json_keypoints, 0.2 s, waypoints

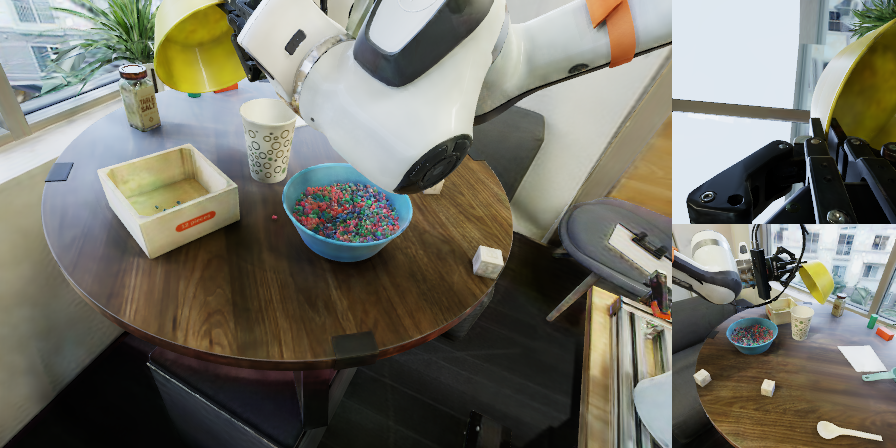R 768 130 264, 94 -33 13, 11 -8 -99, 4. Camera 407 512 376, 31 -68 -66, -86 -50 12
{"arm": {"points": [655.6, 169.8, 248.6, 766.5, 131.2, 276.2, 769.1, 129.3, 252.1]}}

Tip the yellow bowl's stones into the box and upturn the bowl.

{"arm": {"points": [637.7, 133.5, 239.3, 748.4, 95.1, 267.1, 751.2, 94.0, 247.1]}}
